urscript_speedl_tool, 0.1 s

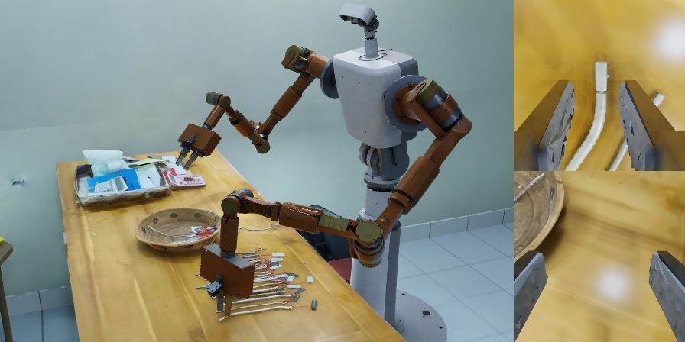R -269 692 1976, -53 70 -47, -67 0 74, 45. L -85 840 1270, -8 99 -7, -68 0 73, 19. Camera 874, 0 34 94, 100 0 0

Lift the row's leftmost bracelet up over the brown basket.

speedl(in_tool([0.000, 0.000, 0.000, 0.00, 0.00, 0.00]), a=5) # right
rq_move(118) # right
speedl(in_tool([-0.012, 0.008, 0.046, -0.02, 0.01, 0.02]), a=5) # left
rq_move(198) # left
